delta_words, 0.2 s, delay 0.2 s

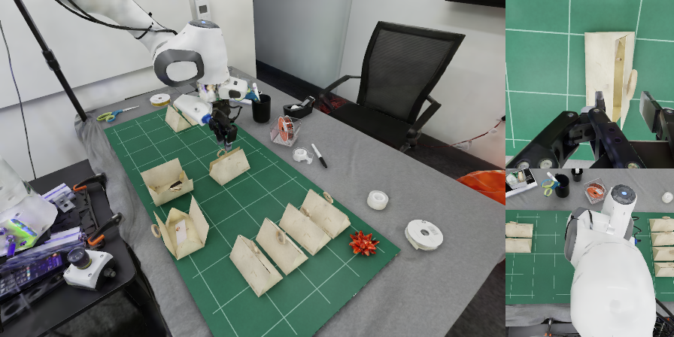R -118 493 661, 0 100 1, -63 0 78, 41. Camera 627, -4 68 74, 100 5 0

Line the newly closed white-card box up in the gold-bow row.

R left 9 down 37 away 6 tipaway 0 open 34
